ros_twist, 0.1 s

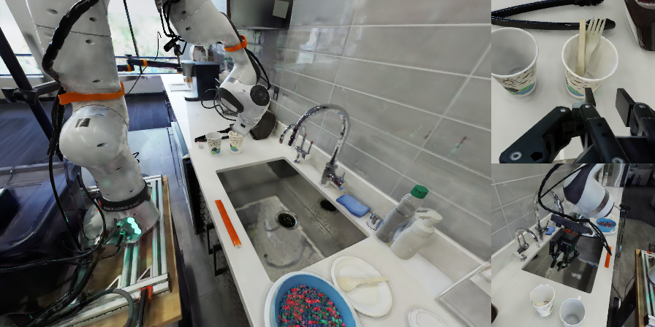R 475 276 354, 11 72 -68, 99 -7 9, 29. Camera 159 -518 746, 33 75 -57, 93 -37 5

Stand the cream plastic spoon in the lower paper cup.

twist: {linear: {x: -0.013, y: -0.145, z: 0.007}, angular: {x: -0.22, y: -0.12, z: 0.25}}
gripper: {position: 0.030}
